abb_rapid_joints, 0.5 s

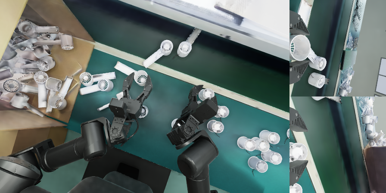R joints 12 -15 23 -133 -42 38 -69, 421 -183 85, 76 -29 -58, -36 -93 -1, 64. L joints 20 28 -37 -136 27 15 58, 379 100 118, 92 8 -39, 15 -98 16, 57. Camera 266 32 758, 7 4 -100, 36 -93 -1
T_ROB_R: MoveAbsJ [12.2,-15.4,23.2,-133.3,-41.9,38.1,-68.9], vmax, fine, tool0;
T_ROB_R: g_MoveTo 63.6;
T_ROB_L: MoveAbsJ [20.4,27.7,-37.4,-136.1,26.9,14.5,57.8], vmax, fine, tool0;
T_ROB_L: g_MoveTo 56.7;

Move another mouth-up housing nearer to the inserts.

T_ROB_R: MoveAbsJ [12.4,-15.9,23.2,-134.3,-44.9,37.1,-74.4], vmax, fine, tool0;
T_ROB_R: g_MoveTo 63.0;
T_ROB_L: MoveAbsJ [20.1,29.5,-38.4,-132.0,26.9,11.4,52.4], vmax, fine, tool0;
T_ROB_L: g_MoveTo 15.4;
